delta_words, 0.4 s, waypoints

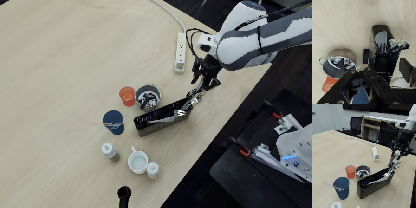R 161 700 428, -30 94 -17, 43 -2 -90, 45. Camera 894, 0 90 44, 100 1 0

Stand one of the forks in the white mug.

R left 17 down 50 near 9 ccw 1 close 1
